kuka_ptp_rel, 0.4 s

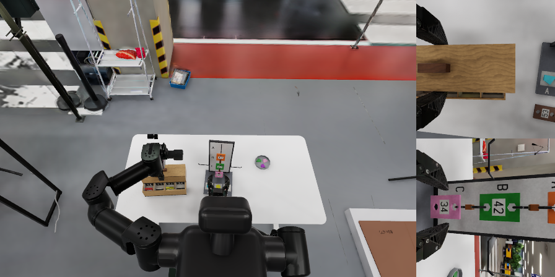R joints -13 -15 63 -89 -23 -7 -62, 475 -5 89, 98 -5 -17, -5 -100 0, 63. L joints -69 60 -78 -110 -10 54 -82, 446 306 142, -1 0 -100, -100 -8 1, 74. Camera -123 37 1324, 57 2 -82, 4 -100 0

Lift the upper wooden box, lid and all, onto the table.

R: PTP_REL {A1 -0.05, A2 0.16, A3 0.14, A4 0.19, A5 -0.05, A6 -0.07, A7 -0.08}
R: GRIP(62.3)
L: PTP_REL {A1 -0.50, A2 -7.75, A3 0.08, A4 16.89, A5 -0.06, A6 -9.93, A7 1.43}
L: GRIP(32.7)
